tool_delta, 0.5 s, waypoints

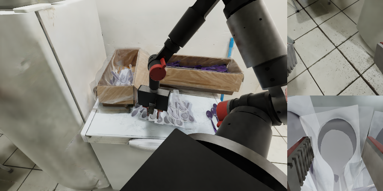R 41 521 466, 1 100 0, -94 0 35, 42. L -628 727 -7, -54 68 50, 69 3 72, 70. Base. Head -48 40. Camera 547, -1 64 77, 100 1 0

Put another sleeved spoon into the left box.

R501501500499500500486 L500500500500500500500 B500500500 E500500
